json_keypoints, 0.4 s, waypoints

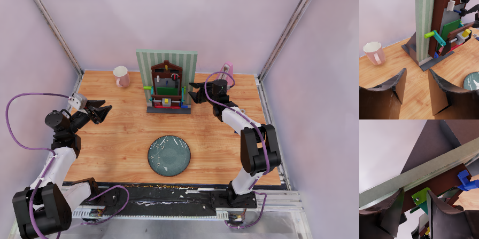R 475 -117 200, 80 44 -41, -46 2 -89, 39. L 332 253 255, 80 -60 4, -60 -80 -1, 38. Camera -120 -49 917, 50 -1 -86, 1 -100 2
{"right": {"points": [379.5, -170.5, 249.1, 488.9, -118.0, 226.3, 461.9, -116.9, 174.3]}, "left": {"points": [236.3, 325.0, 250.0, 314.3, 229.4, 254.8, 349.3, 275.6, 255.2]}}

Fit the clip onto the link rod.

{"right": {"points": [374.2, -162.1, 249.5, 480.7, -103.4, 226.9, 452.7, -103.2, 174.3]}, "left": {"points": [236.3, 325.0, 250.0, 314.4, 229.5, 254.8, 349.3, 275.5, 255.3]}}
